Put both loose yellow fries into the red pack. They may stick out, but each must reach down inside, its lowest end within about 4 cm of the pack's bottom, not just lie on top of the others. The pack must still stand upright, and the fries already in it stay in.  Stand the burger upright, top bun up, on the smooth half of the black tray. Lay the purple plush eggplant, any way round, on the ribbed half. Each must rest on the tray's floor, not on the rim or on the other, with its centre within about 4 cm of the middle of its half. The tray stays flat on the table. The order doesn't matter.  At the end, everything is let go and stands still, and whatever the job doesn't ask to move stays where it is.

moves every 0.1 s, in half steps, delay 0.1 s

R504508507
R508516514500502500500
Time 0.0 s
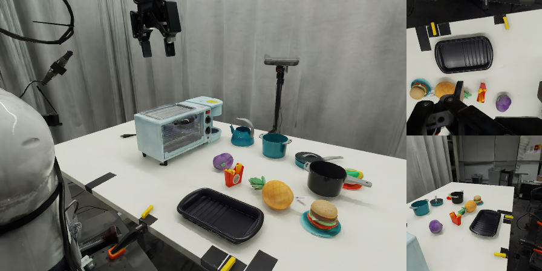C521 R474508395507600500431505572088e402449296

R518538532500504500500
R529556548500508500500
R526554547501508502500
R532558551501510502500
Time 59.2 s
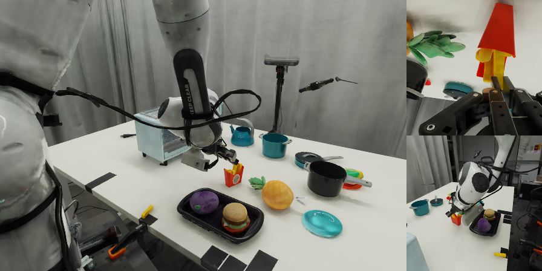C521 R528601445566569531443518580010e473463360

hold
R502500499502500501514
R502500499502500501509
R501500498501500502509
hold
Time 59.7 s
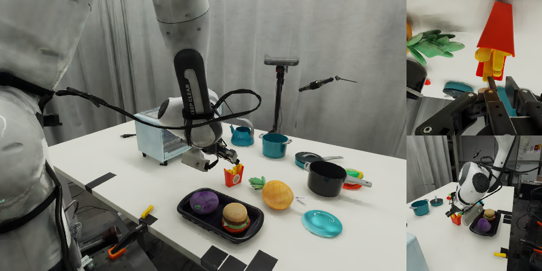C521 R528601445566568532443518580019e473463360

hold
hold
hold
hold
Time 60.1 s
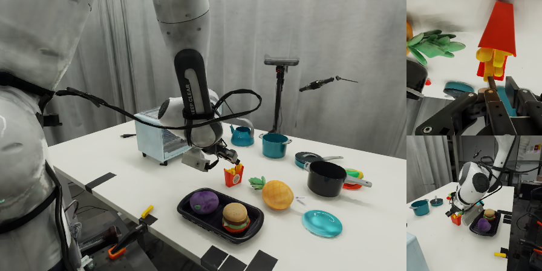C521 R528601445566568531443518581019e473463360

hold
hold
hold
hold
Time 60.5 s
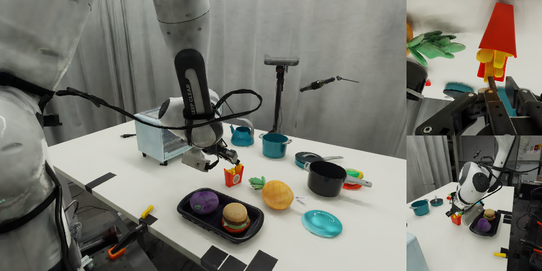C521 R528601445566569532443517580019e473463360

R498494501
R498488499
R493470496
R490454493496500501500
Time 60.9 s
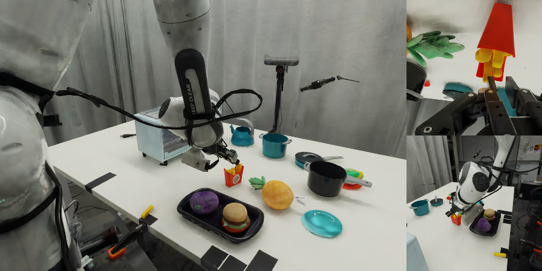C521 R528601445565569532443517580019e473463359

R474442483490496509516
R459436472483494513516
R439450455476490519513
R425466443471488523500
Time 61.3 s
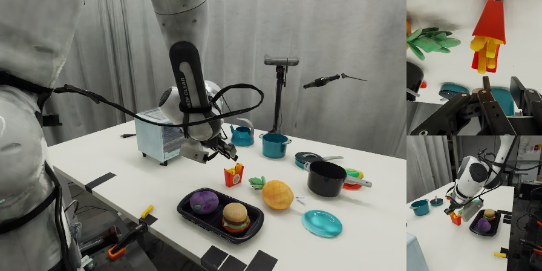C521 R524595445558576530440516578035e470459357

R414488433470488525500
R409502431469488528500
R433504440476490519500
R433506440476490517500
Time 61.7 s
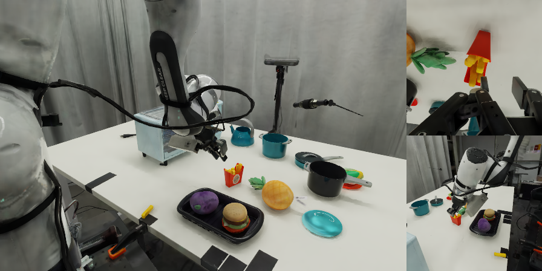C521 R513595440546586523434516573035e466455353

R428508438475488520500
R414510435472488525500
R407510431470486525500
R406510427468486526500
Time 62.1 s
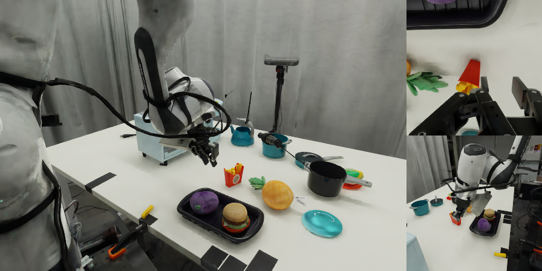C521 R503598435534593516428515568035e464453352

R405512424468484526500
R432508432472488519500
R432508430472488517500
R429510427468488520500
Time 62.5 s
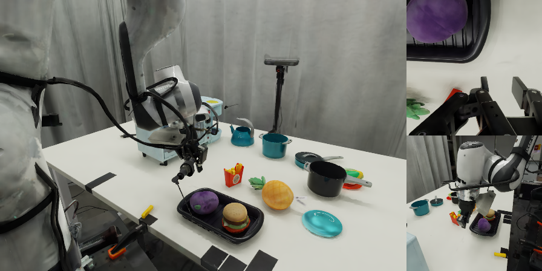C521 R491600430519598507422511562035e463452350

R437510433472490517500
R430510431470488519500
R422512427469488522500
R425512430471488521500
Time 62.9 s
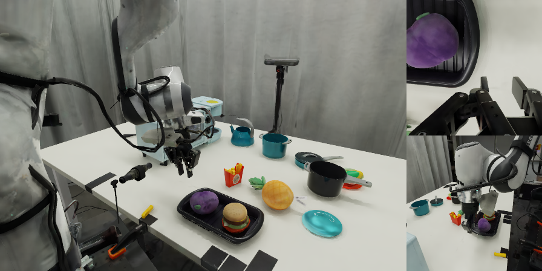C521 R482602424509600498418509557035e462451349

R421514429469488524500
R422516431469486524500
R423516435470488525500
R439514447476490519500
